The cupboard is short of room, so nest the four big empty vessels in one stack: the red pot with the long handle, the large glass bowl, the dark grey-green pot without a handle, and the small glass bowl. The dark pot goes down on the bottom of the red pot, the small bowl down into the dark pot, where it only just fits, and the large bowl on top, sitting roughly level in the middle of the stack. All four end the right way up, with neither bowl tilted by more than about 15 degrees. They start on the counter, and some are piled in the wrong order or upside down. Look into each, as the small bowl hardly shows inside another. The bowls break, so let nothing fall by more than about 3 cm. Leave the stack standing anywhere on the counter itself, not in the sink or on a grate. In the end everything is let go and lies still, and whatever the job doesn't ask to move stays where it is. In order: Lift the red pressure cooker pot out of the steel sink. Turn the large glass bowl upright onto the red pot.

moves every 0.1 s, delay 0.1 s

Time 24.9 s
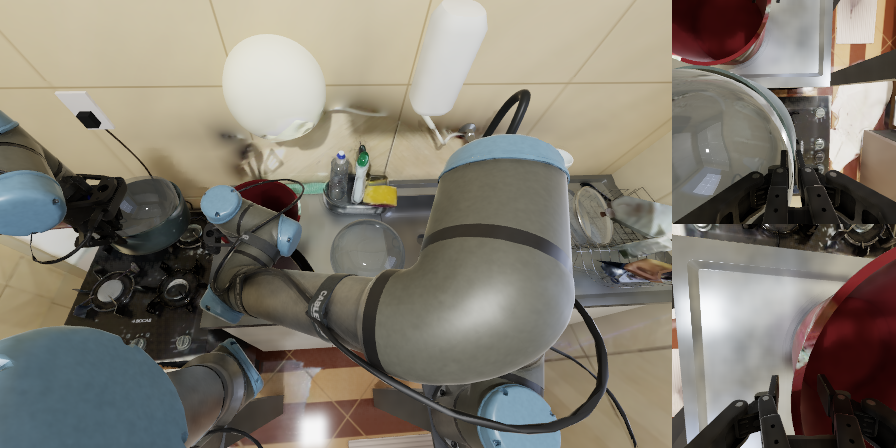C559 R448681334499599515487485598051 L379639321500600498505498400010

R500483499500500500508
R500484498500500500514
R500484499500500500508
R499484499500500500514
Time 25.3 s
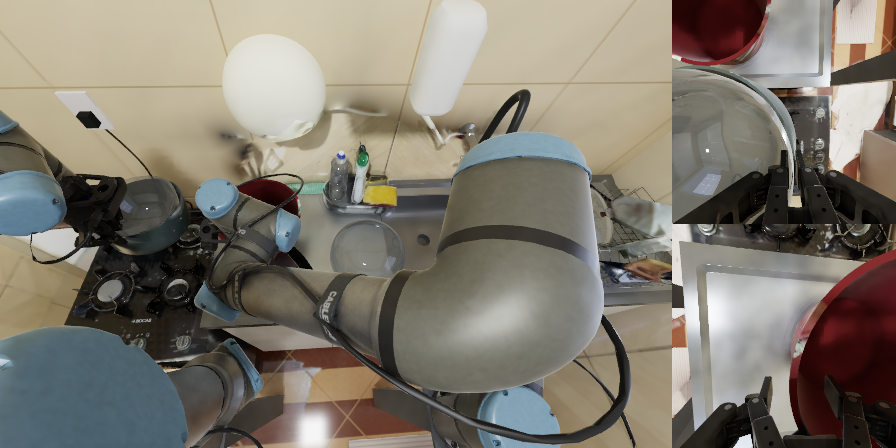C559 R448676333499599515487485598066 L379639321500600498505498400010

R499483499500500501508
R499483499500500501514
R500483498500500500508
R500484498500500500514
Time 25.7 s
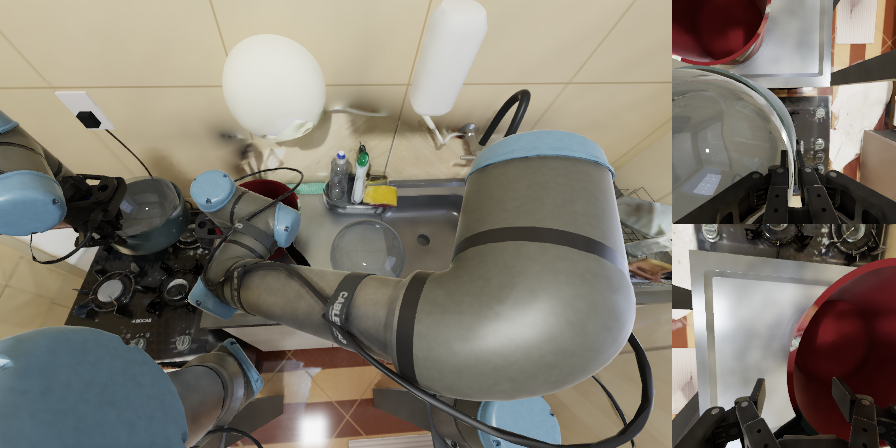C559 R448670333499599515487485598080 L379639321500600498505498400010

R500484498500500500508
R500490500500500500507
R499495500
hold
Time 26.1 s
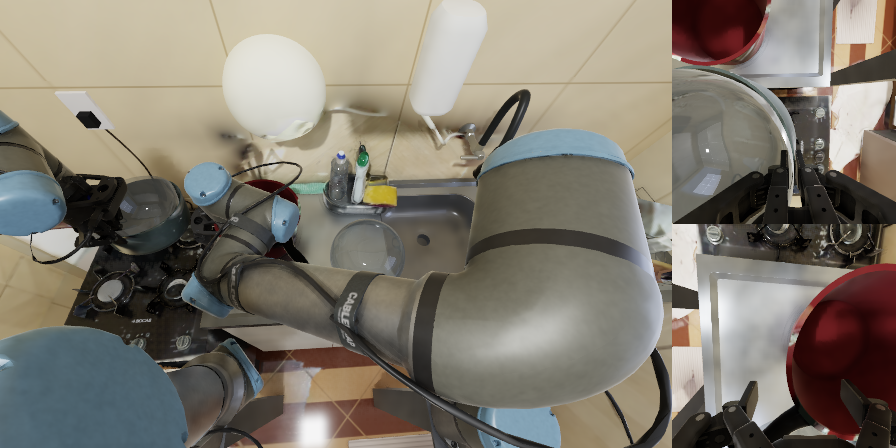C559 R448666333499599515487485598088 L379639321500600498505498400010

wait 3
R506500501499502500500
R522499505495505499500
R547497509489510499500
R572494513483515498500
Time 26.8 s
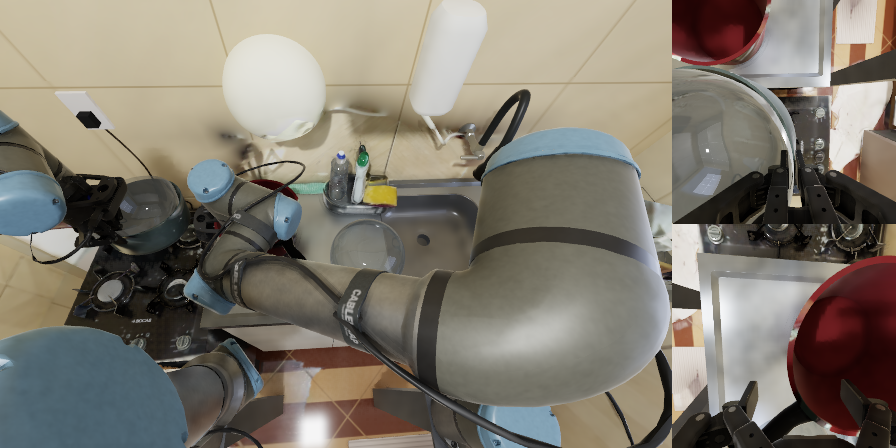C559 R454665334500600509492491599088 L379639321500600498505498400010

R591490509478520499500
R604483502474525500500
R610476492471529503500
R610468482469533505500
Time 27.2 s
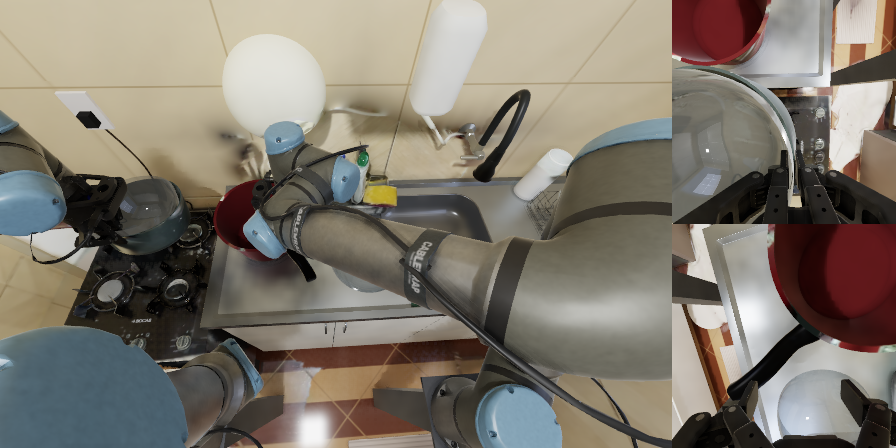C559 R490660334498597477521522595088 L379639321500600498505498400010

R605461473468537508500
R595453467468540510500
R583447465469542513500
R570444467471542515500
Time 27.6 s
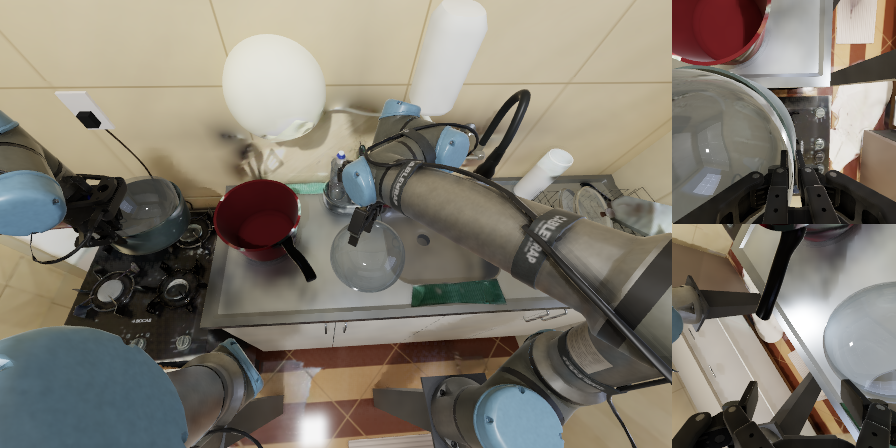C559 R525644322468579448554560558088 L379639321500600498505498400010

R559443472473542516500
R548445478476541517500
R540449485480539516500
R534456491484534515500
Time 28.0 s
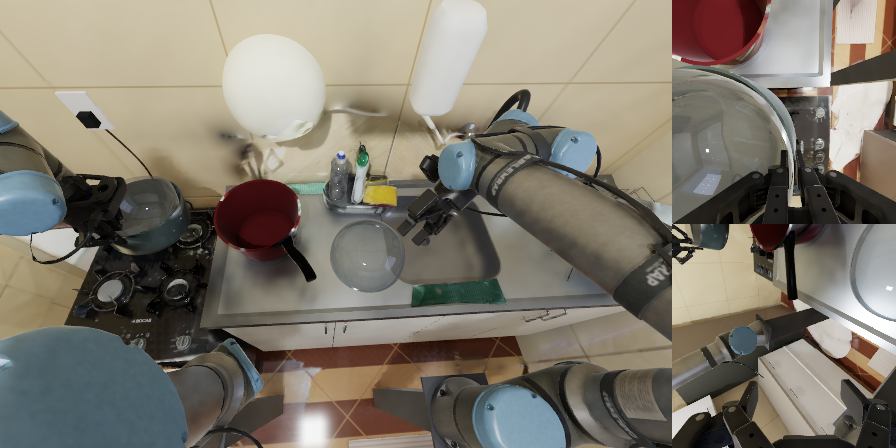C559 R544623313427551455555583505088 L379639321500600498505498400010

R528465496488528512500
R522474499491522510500
R514485499495514506500
R507493500498506503500
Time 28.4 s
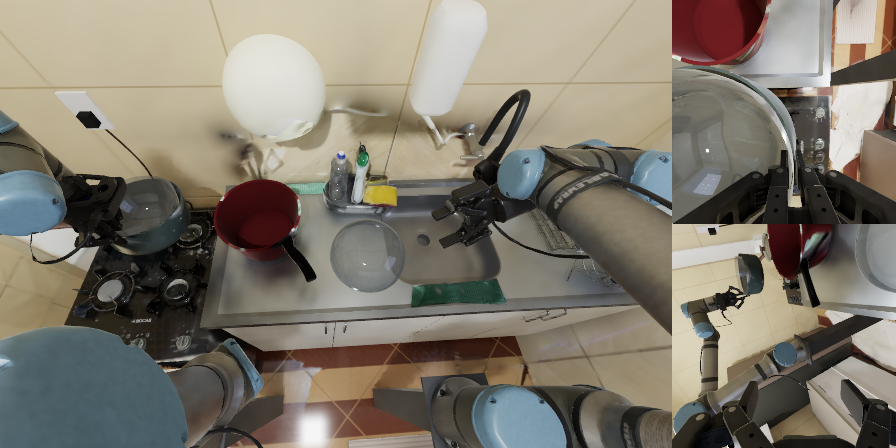C559 R552613312410536474541589479088 L379639321500600498505498400010

R502499499
hold
hold
hold
